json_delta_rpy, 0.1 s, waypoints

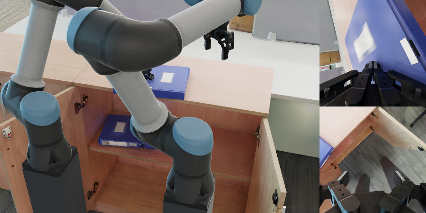R 333 -249 739, 3 -2 -100, -67 -75 -1, 85. L 575 69 465, 70 -38 -61, -53 29 -80, 1. Camera -902 -421 1336, 80 24 -55, 29 -96 0

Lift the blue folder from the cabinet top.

{"left": {"position": {"x": -8.9, "y": 1.1, "z": -3.0}, "rotation": {"roll": 0.2, "pitch": 0.3, "yaw": -0.1}, "grip": 0.00}}
